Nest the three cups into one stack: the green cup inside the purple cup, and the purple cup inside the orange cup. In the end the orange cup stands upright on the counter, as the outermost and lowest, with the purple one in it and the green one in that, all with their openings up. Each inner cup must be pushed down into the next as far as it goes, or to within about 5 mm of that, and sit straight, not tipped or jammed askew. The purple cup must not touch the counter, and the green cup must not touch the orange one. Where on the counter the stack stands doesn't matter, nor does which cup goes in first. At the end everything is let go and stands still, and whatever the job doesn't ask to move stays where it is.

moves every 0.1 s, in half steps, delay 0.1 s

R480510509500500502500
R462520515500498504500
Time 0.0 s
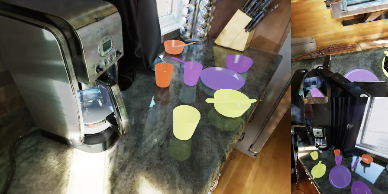C538 R622533383526596492423516439088e657465282

R437534526502498506500
R419542533502498508500
R419544533502500508500
R417544533502500508500
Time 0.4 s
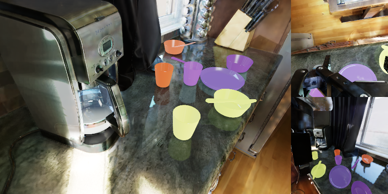C538 R615538386524597493424515437088e656464285

R415544535502502508500
R411542537502502510500
R435528528502502508500
R433526530502502508500
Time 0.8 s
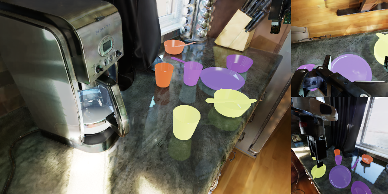C538 R604545390521598494424513436088e651462292

R427526532502500508500
R413532537502500510500
R431524530502502508500
R429526532502502508500
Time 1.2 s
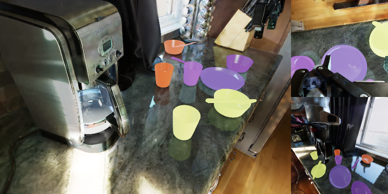C538 R594550394518598496424511435088e647461297

R425528537502502508500
R413532539502500510500
R431524530500500508500
R429528532500500508500
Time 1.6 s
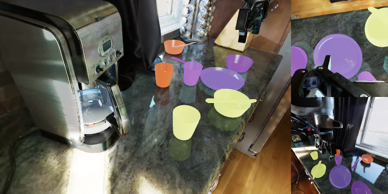C538 R585555398515599497425509435088e642460303

R423530537502502510500
R413534541502500510500
R431524530502502508500
R429528532502502508500
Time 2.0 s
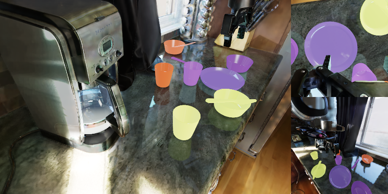C538 R576560401511599497425507434088e637460309

R423530535502502510500
R413536539502500510500
R431526530500500508500
R429534532500500508500
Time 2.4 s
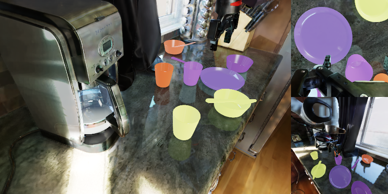C538 R567565405508600498426505433088e631461315

R427538534500502508500
R419544539502500510500
R435534530502500508500
R443538528502500506500
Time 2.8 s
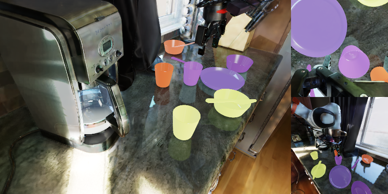C538 R558571408505600499426503433088e625462321

R451536524500502506500
R453534524500502508500
R457530521500502508500
R461524519502500506500
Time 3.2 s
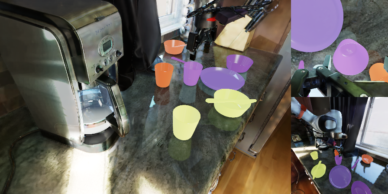C538 R552577411504600499426502432088e620464325

R468520515
R474516511
R478516511
R480514509500502506500
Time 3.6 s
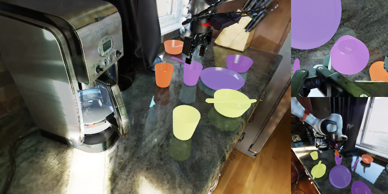C538 R550581412503600499427502432088e617466328

R480514509500502506500
R482514509500500506500
R484508509
R486504506
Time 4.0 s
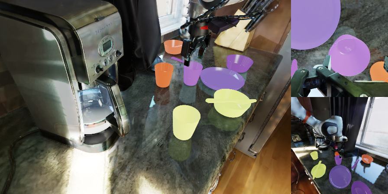C538 R549584413503600499426501432088e616466329

R486500506
R486496506
R486496506
R486496506
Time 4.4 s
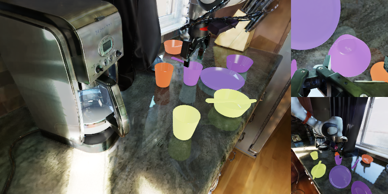C538 R549585413502600499426501432088e616467329

R490496504
R494498504
R498500504
hold
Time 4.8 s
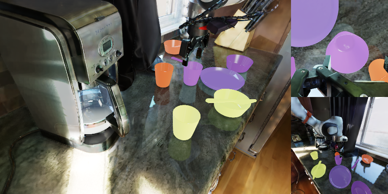C538 R547584413500600500427500432088e616467329

hold
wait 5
R508502502
R516502507
R520504509
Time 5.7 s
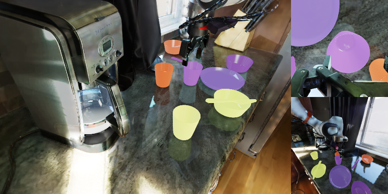C538 R547584414500600500427500432088e615467330

R524506509
R518512505
R512518500
R508528496
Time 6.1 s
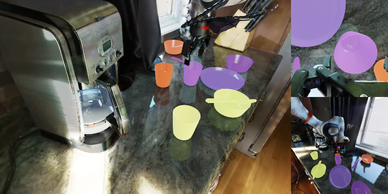C538 R550585416500600500427500432088e616467330

R506536494
R506536494
R506532494
R506522492500500500460
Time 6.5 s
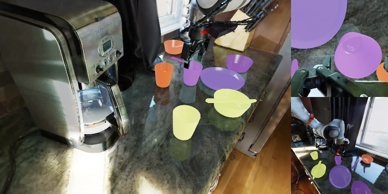C538 R550589416500600499427500432088e614468332

R508512492500500500460
R508504492500500500460
R508502492502500500460
R508502492500500500460
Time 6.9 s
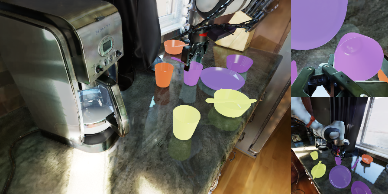C538 R550591416500600499427500432076e614469333

R508502492500500500460
R508502490
R508502490
R508502490
R508502492
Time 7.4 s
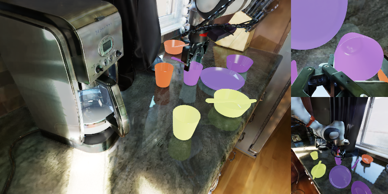C538 R550591416500600500427500432076e614468332

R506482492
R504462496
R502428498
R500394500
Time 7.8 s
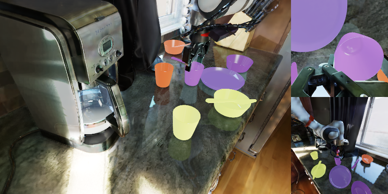C538 R551590415500600500427500432076e615468331

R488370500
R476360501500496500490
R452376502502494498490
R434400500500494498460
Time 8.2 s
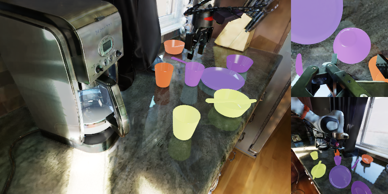C538 R549575414499600500427499431063e619465327

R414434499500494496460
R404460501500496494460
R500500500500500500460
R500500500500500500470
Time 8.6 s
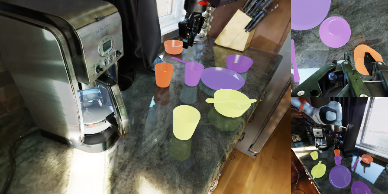C538 R539565411498600500431498428025e619465325

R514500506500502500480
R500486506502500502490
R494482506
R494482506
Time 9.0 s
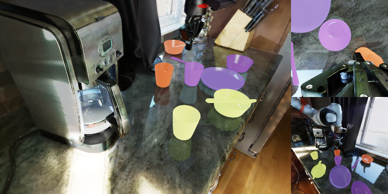C538 R541567411498600499431498428000e618465325

R494484506
R494486504
R496488504
R496490504
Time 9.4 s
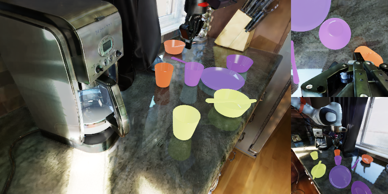C538 R541566411498600500431498428000e619465325

R498494504
R498498502
hold
hold
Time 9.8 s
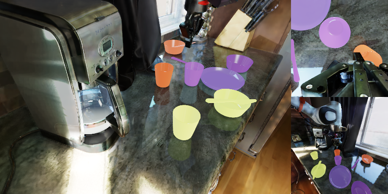C538 R540565411497600500431498428000e619464324

hold
R512516508500506498540
R526532513500512498540
R539548515500516498540
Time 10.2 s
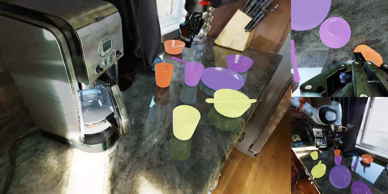C538 R541565412497600500430498428008e619464325

R541556515500518498540
R536554513500516496540
R528546509500514498540
R520536507502512498540
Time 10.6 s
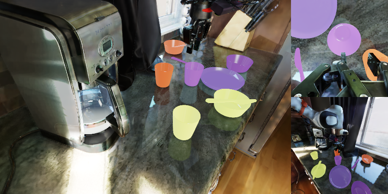C538 R547571414498600500426498433047e620465325

R516530505502510498537
R514528506502510498527
R512528506502510498517
R512528506502510496508
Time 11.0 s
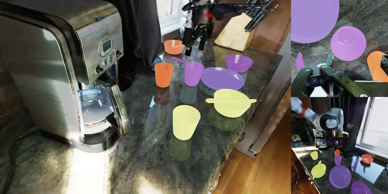C538 R549574414498600500424499435084e620465326

R512530506500510496500
R512528506502508496500
R510522508502506498500
R508516506
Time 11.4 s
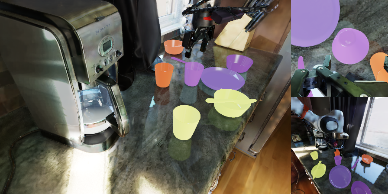C538 R549577414498600500422499438088e619465327

R508512506
R506510504
R506510504
R504510502
